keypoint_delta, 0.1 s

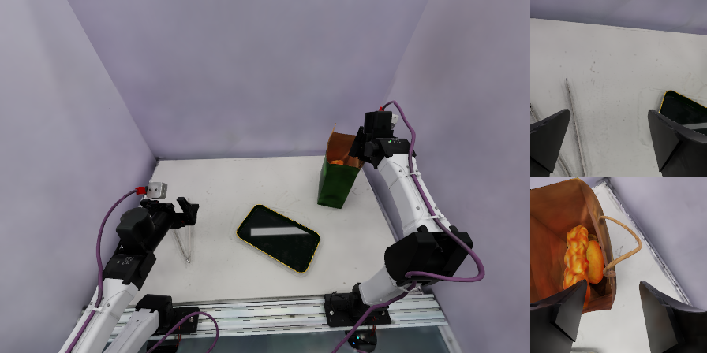R 360 510 536, 43 56 71, 86 -1 -51, 63. L -271 588 374, 14 25 96, 97 -20 -9, 87. Camera 819, 0 76 65, 100 0 0

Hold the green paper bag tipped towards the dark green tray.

R507525516501499500495498508 L500500500
